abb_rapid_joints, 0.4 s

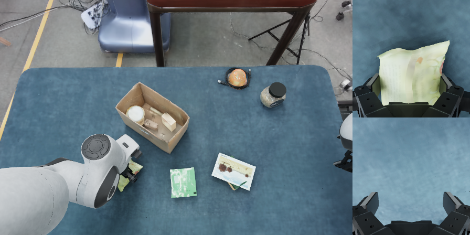R joints -15 -1 -17 -134 0 133 34, 424 -521 200, 1 0 -100, -93 37 0, 85. L joints -8 13 -2 -155 3 168 -19, 389 174 18, 0 1 -100, -64 -77 0, 74. Camera 247 -25 866, 39 1 -92, 1 -100 0
T_ROB_R: MoveAbsJ [-15.4,-0.9,-17.2,-134.1,-0.2,133.3,34.4], vmax, fine, tool0;
T_ROB_R: g_MoveTo 84.9;
T_ROB_L: MoveAbsJ [-8.4,12.6,-2.3,-155.5,3.3,167.7,-19.1], vmax, fine, tool0;
T_ROB_L: g_MoveTo 73.8;

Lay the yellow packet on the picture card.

T_ROB_R: g_MoveTo 85.0;
T_ROB_L: MoveAbsJ [-8.1,0.4,-3.3,-156.9,0.6,157.2,-17.2], vmax, fine, tool0;
T_ROB_L: g_MoveTo 73.6;
